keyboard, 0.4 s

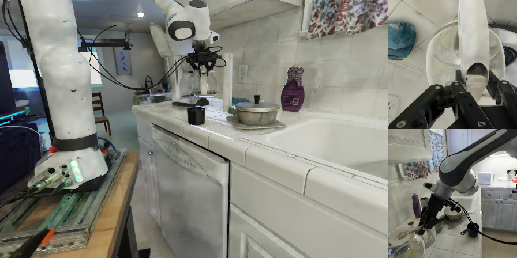R 54 6 1052, 9 76 64, -99 0 15, 29. Camera 198, -1 28 96, 100 3 0

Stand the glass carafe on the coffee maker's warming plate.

> a28 f2 w48 x29
